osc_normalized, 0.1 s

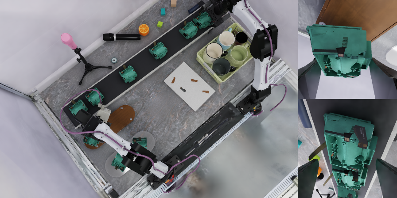R 496 -375 100, 32 1 -95, -95 3 -32, 82. L 359 474 90, 7 15 -99, -85 -51 -14, 64. Camera 138 300 1402, 15 -12 -98, -62 -78 0

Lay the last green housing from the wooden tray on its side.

[-0.018, 0.022, 0.087, -0.033, -0.018, 0.107, -0.96, -0.012, -0.083, 0.027, -0.061, -0.087, 0.040, -0.07]
